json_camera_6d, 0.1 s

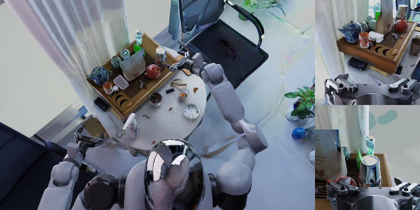R 73 -261 1309, -63 -39 67, 70 -67 26, 101. L -313 115 1180, 18 -54 82, 97 24 -6, 101. Camera 1311, 2 -35 -94
{"right": {"position": [0.073, -0.261, 1.309], "rotation": [-0.342, -0.634, -0.694, 0.699, -0.665, 0.263], "gripper": 0.101}, "left": {"position": [-0.313, 0.115, 1.180], "rotation": [0.167, -0.806, -0.568, 0.969, 0.241, -0.057], "gripper": 0.101}}

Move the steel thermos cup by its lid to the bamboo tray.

{"right": {"position": [0.069, -0.265, 1.312], "rotation": [-0.344, -0.633, -0.693, 0.698, -0.666, 0.263], "gripper": 0.101}, "left": {"position": [-0.313, 0.115, 1.180], "rotation": [0.167, -0.806, -0.568, 0.969, 0.241, -0.057], "gripper": 0.101}}
